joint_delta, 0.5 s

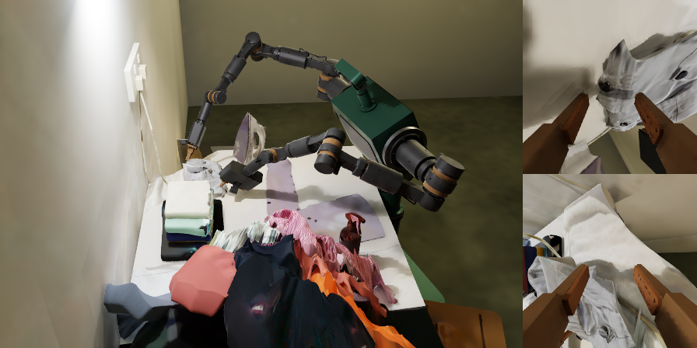R joints 37 49 137 79 126 -15 -144, 642 -391 67, 51 41 -76, -22 -79 -57, 40. L joints -53 121 52 -60 -135 15 -146, 534 -185 29, 39 -54 -75, 83 -15 54, 42. Camera 996 1472 1264, -28 -77 -56, -94 34 0

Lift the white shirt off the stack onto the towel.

R517494493509500493502499 L479495491482497507498499
